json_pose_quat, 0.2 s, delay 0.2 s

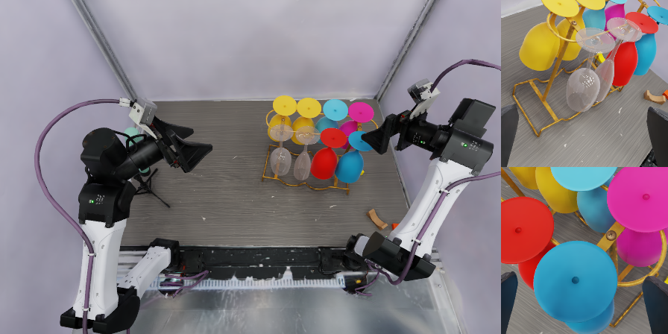R 265 -316 400, 76 53 -38, 52 -85 -13, 87. L 203 151 465, 63 -77 -4, -73 -61 31, 87. Camera -162 11 973, 49 2 -87, -1 -100 -3
{"right": {"position": [0.265, -0.316, 0.400], "rotation": [0.203, -0.807, -0.189, -0.521], "gripper": 0.087}, "left": {"position": [0.203, 0.151, 0.465], "rotation": [0.391, 0.694, -0.202, 0.570], "gripper": 0.087}}

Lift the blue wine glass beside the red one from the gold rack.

{"right": {"position": [0.257, -0.316, 0.385], "rotation": [0.201, -0.801, -0.225, -0.517]}}
